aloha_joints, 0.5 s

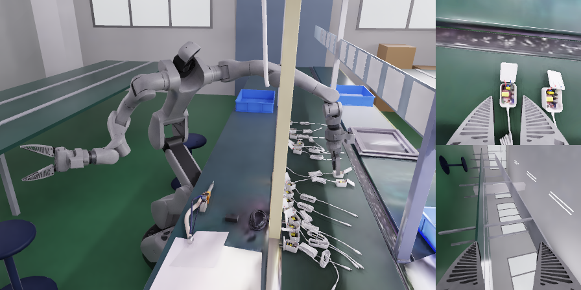R joints -103 -8 34 -135 -34 -70 -34, 46 -789 266, 0 -98 18, -13 18 98, 119. L joints -52 21 -154 -40 137 52 17, 580 536 37, 12 13 -98, 75 -66 0, 57. Base. Head 32 44. Camera 1406 -886 822, -73 56 -39, 61 79 0
[-0.915, 0.364, -2.684, -0.697, 2.390, 0.911, 0.305, 0.47, -1.793, -0.139, 0.594, -2.354, -0.598, -1.218, -0.592, 0.99, 0.000, 0.000, 0.000, 0.557, 0.761]

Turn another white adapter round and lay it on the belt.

[-1.016, 0.335, -2.660, -0.815, 2.383, 0.889, 0.317, 0.48, -1.793, -0.139, 0.594, -2.354, -0.598, -1.218, -0.592, 0.99, 0.000, 0.000, 0.000, 0.556, 0.759]
